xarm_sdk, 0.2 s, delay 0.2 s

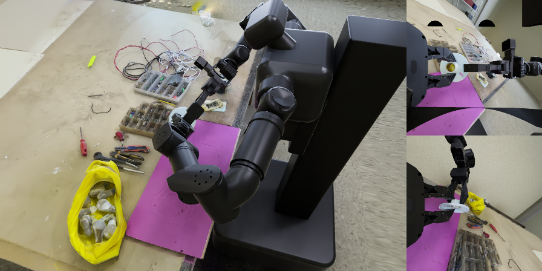R 318 34 185, 36 86 -35, 46 -49 -74, 33. L 336 82 174, 28 -76 -58, -81 14 -58, 39. Camera 30 816 995, 19 -63 -75, -96 -29 0
right.set_servo_cartesian([318.2, 33.8, 185.0, -115.6, -35.0, -7.3])
right.set_gripper_position(258)
left.set_servo_cartesian([335.9, 82.0, 174.2, -135.2, -35.2, -129.5])
left.set_gripper_position(308)

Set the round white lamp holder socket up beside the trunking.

right.set_servo_cartesian([318.1, 33.1, 185.0, -115.7, -34.6, -7.1])
right.set_gripper_position(632)
left.set_servo_cartesian([336.0, 82.0, 174.2, -135.2, -35.2, -129.6])
left.set_gripper_position(0)
